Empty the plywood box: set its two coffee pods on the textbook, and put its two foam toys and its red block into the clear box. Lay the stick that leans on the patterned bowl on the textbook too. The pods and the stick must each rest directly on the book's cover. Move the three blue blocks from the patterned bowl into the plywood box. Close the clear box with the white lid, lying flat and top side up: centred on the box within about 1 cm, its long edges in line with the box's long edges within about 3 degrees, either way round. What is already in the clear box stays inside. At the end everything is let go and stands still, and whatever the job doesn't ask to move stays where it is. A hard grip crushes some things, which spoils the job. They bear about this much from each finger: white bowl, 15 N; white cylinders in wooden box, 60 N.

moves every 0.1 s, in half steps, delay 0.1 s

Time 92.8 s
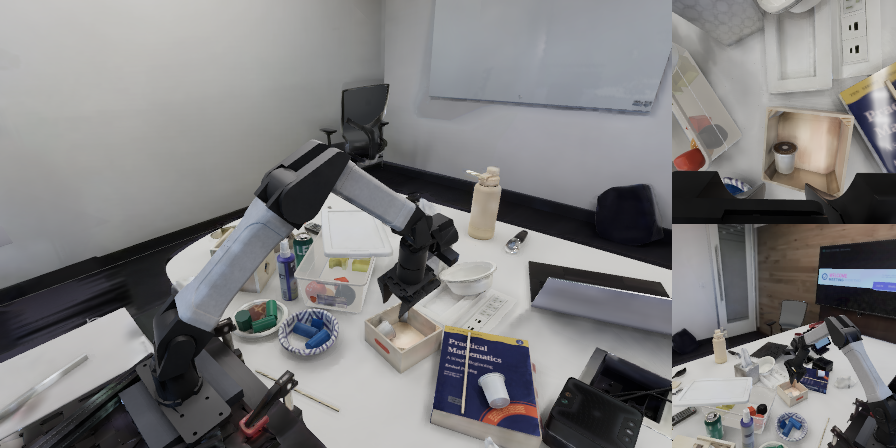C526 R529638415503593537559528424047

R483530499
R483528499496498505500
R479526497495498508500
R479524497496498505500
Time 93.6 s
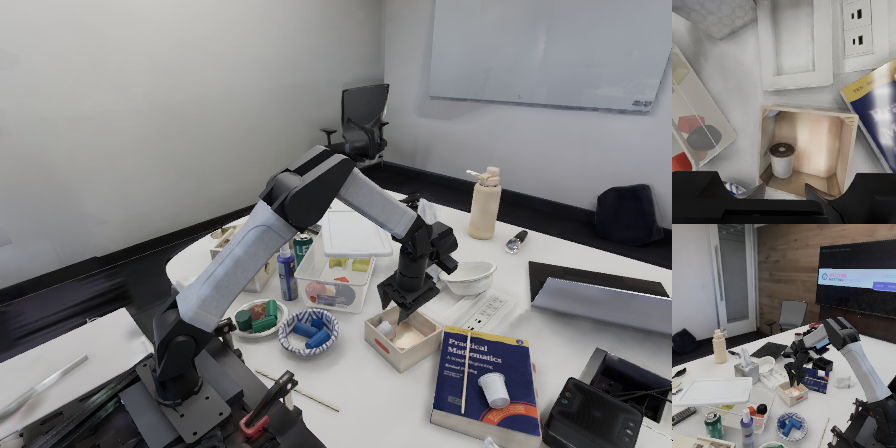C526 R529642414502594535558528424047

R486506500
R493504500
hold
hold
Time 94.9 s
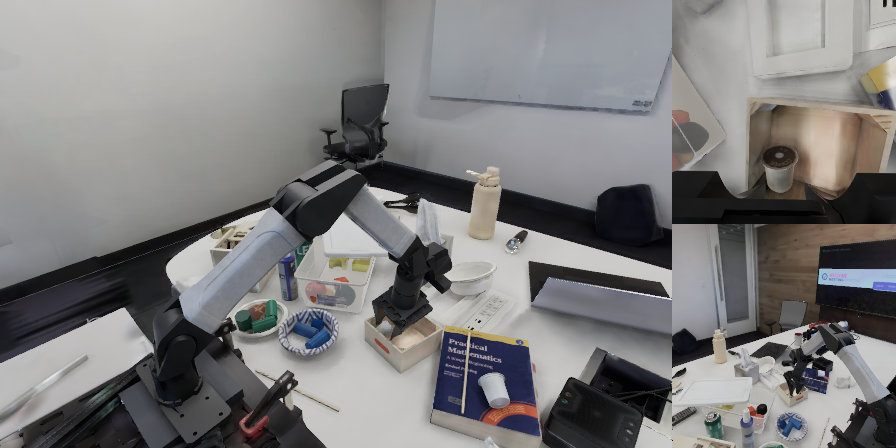C526 R525654415497593536558530425047

R487532509508498509500
R488524508505498508500
R495520510507498503500
R502520511507498500500
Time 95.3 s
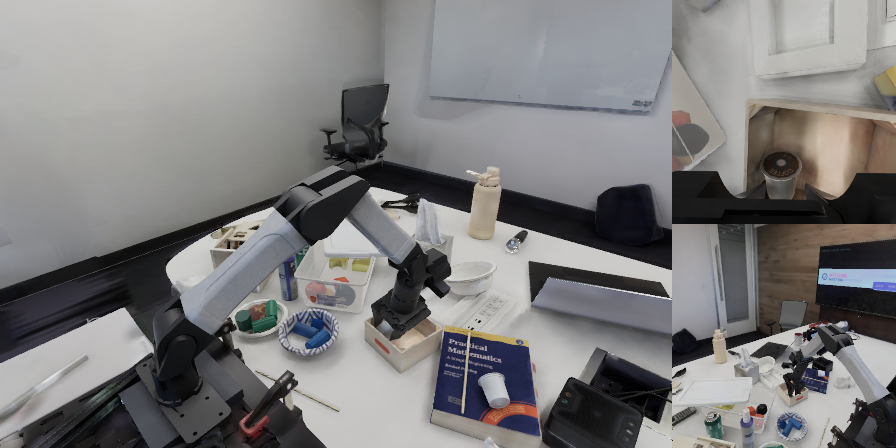C526 R524657417495592539558534426047

R502518511507498500500
R495520508505498504500
R494522509507498503500
R495518508507498503500
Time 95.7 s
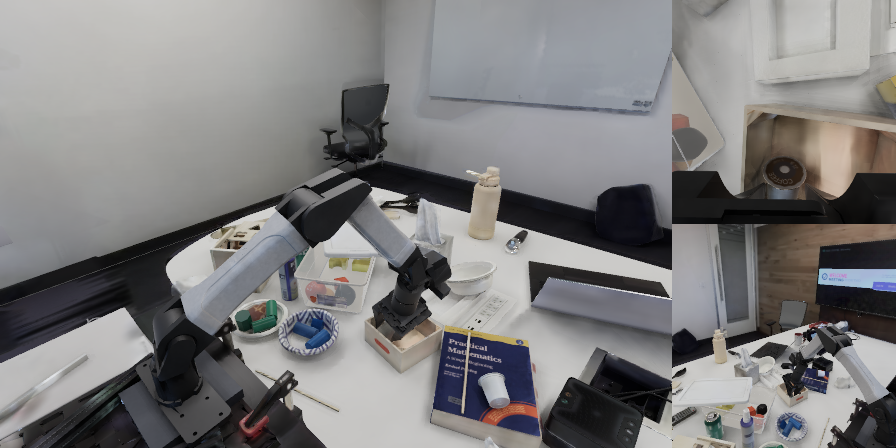C526 R525659418497591541559535427047

R494512506505498504500
R490508504503498505500
R492508503503498505500
R492506503503498505500
R492506503503498505500
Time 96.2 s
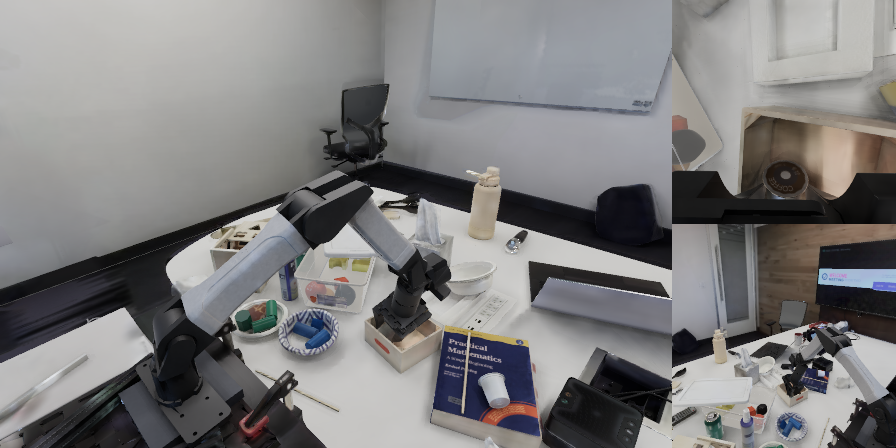C526 R526660418497591542559536427047

R495504503
hold
R502498503
R506496501
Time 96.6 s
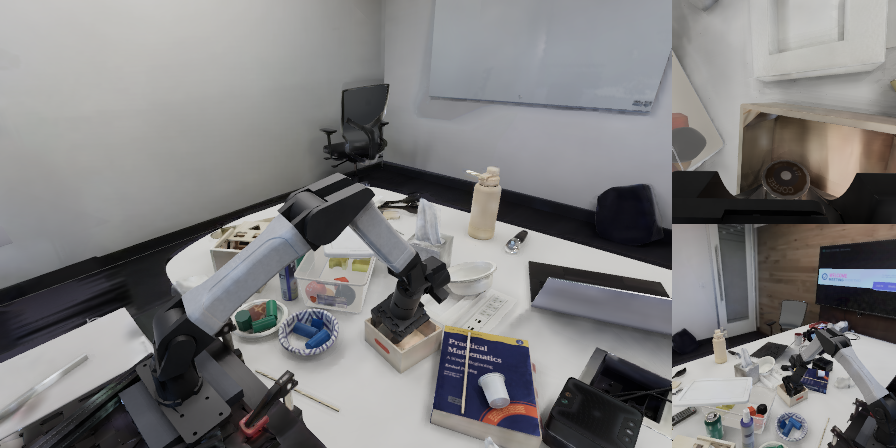C526 R524662419495590543558538428047

R506496501
R508496502
R508496502
R508498502
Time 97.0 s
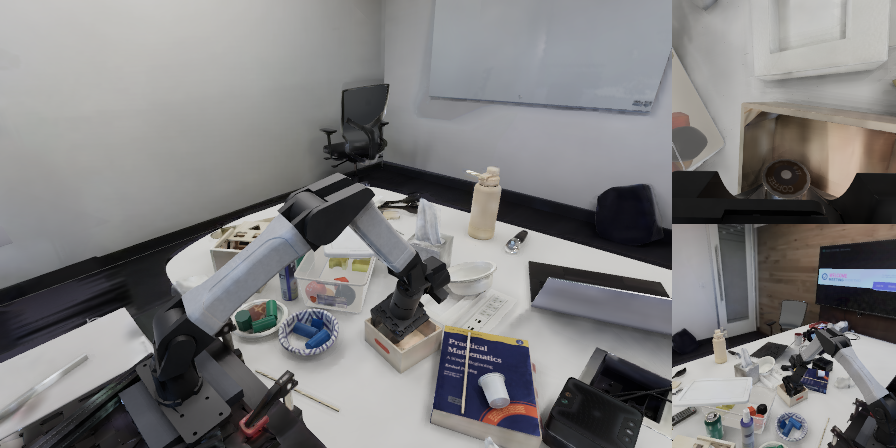C526 R524662419494590543558538428047

R504498500
hold
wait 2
R500500500500500500493
R500500500500500500493
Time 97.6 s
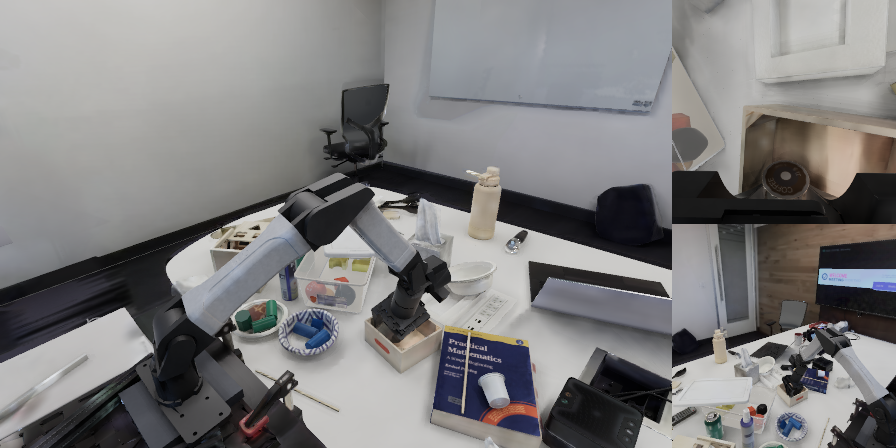C526 R525661419494590543559538429046

R500500500500500500487
R500500500499500498493
R502500499499500498487
R502500499499500498493
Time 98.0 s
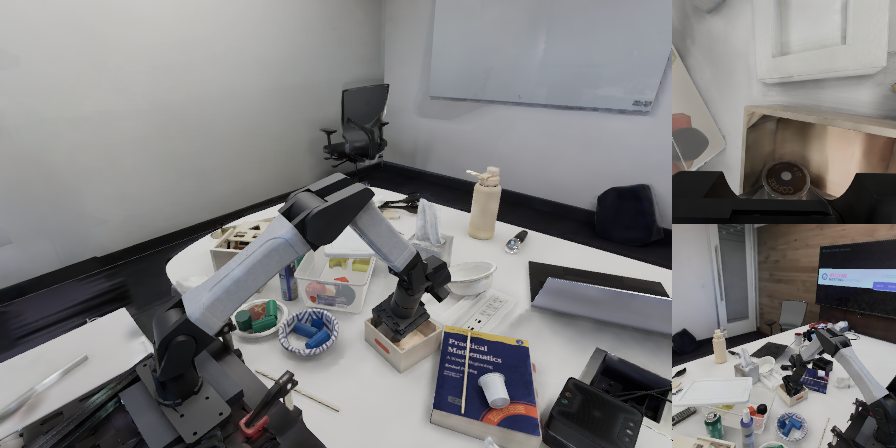C526 R525661419494590544559538429043

R502500499499500498493
R502500499499500498493
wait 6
R521460503501502490490
R539418508503502482490
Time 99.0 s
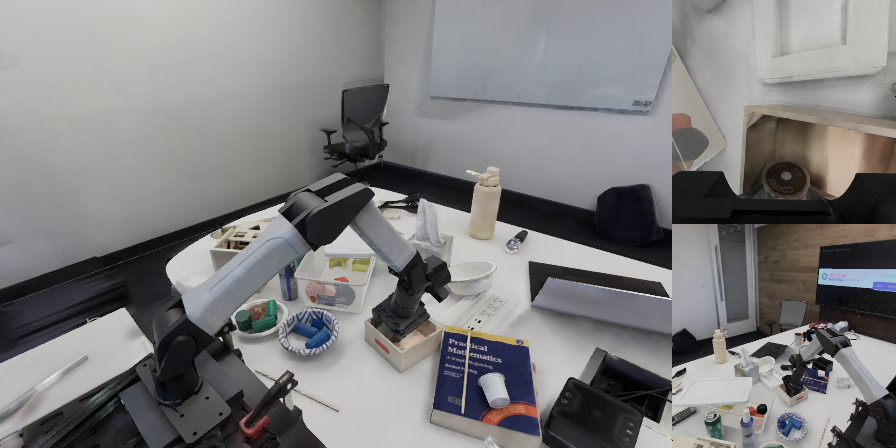C526 R525661419494590544559538429043

R543396504499504477490
R543378501498504475490
R538374490493504478490
R530382476488504481490
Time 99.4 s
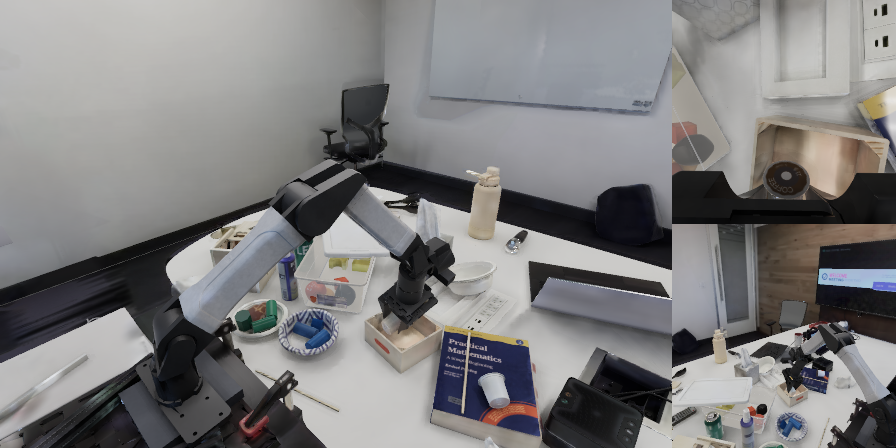C526 R531650419504591541561530427043

R543416463485502481490
R567438457486498478490
R568450461492498479490
R578460455492498479490
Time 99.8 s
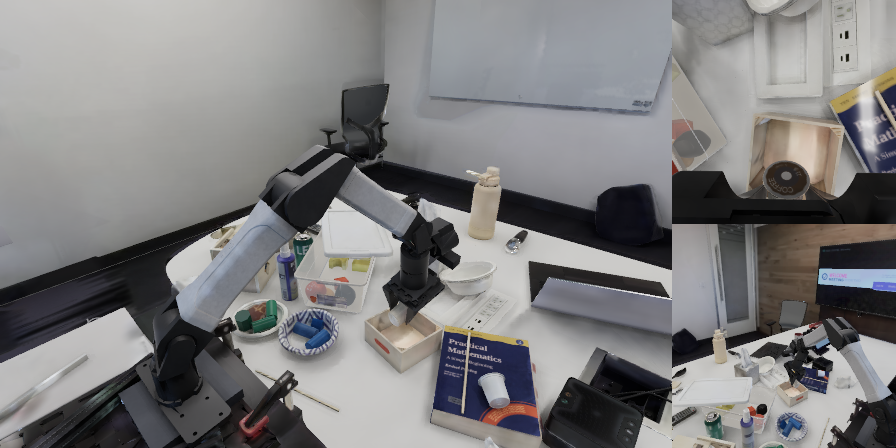C526 R535641413510594532563519425043

R576472451490496480490
R574480455491494482490
R572494454489494483490
R566506448487494487490
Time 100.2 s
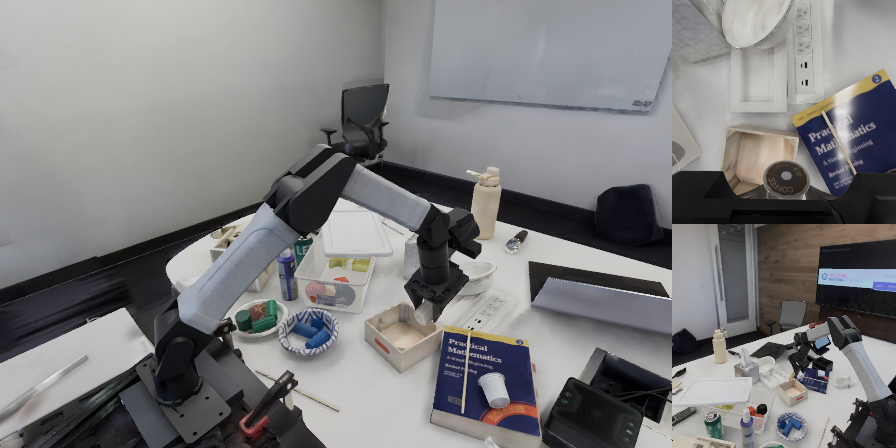C526 R548636406522593528565507425043

R565508449487494487490
R569506449489494486490
R572502449488494484490
R570504450489496486490
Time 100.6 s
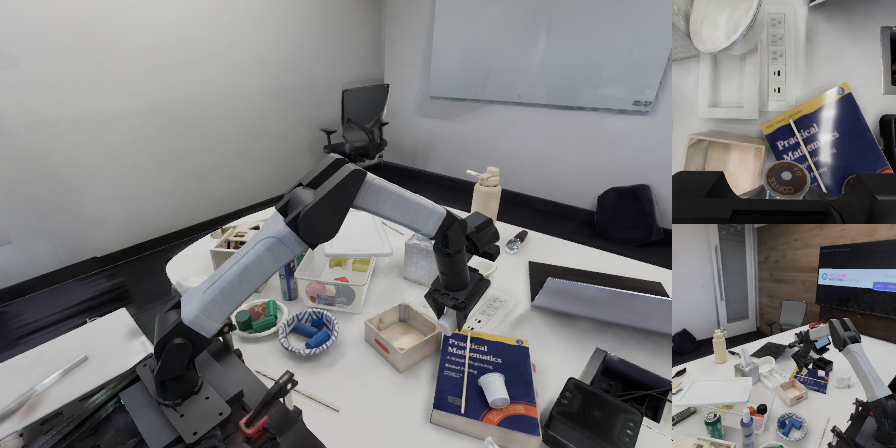C526 R559637399530593522567496426043

R570510450488494484490
R569516449488494484490
R566518451489494486490
R561526458490496488490
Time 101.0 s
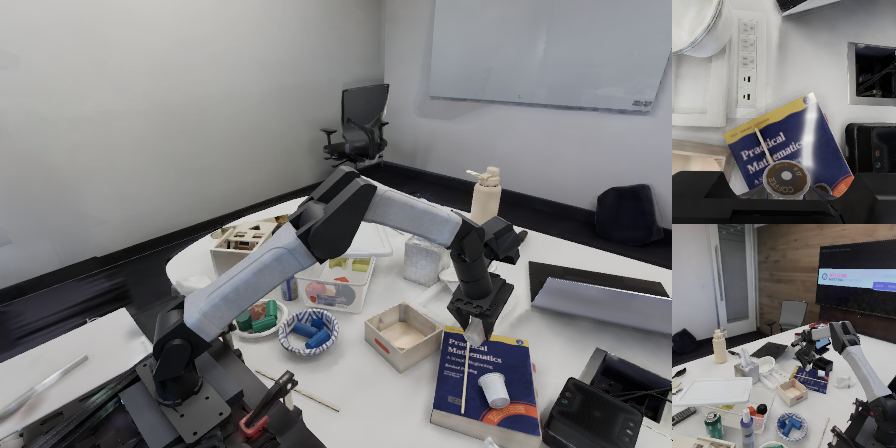C526 R570637392537591518568486428043

R552528467492496491490
R542530476495496492490
R525522484497496495490
R513522491
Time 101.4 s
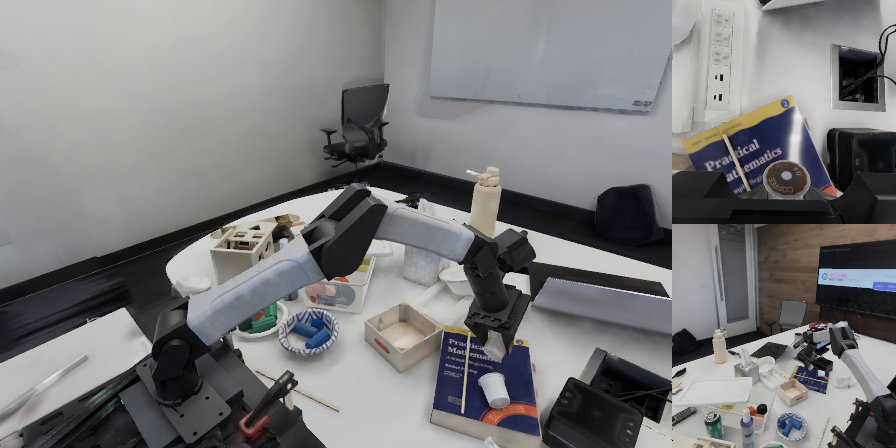C526 R578642385543589513568478430043

R510522496
R509522499
R504526500
R502524499
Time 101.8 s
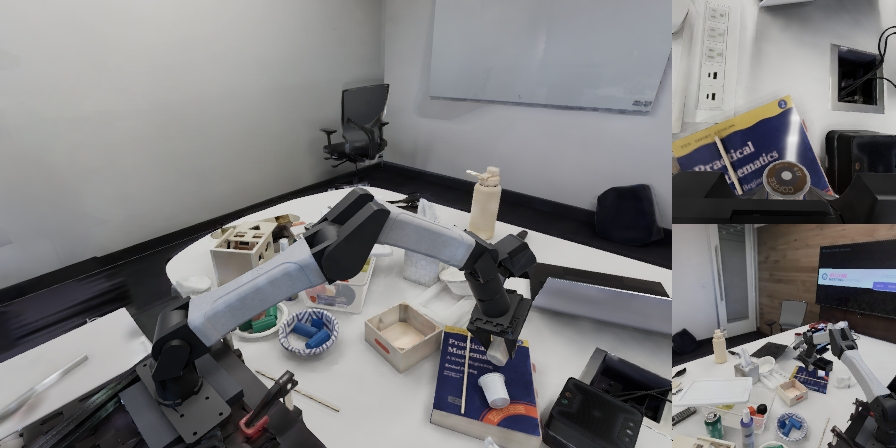C526 R580644385544589512568476431043

R501524497
R502524499
R502526499
R498526497
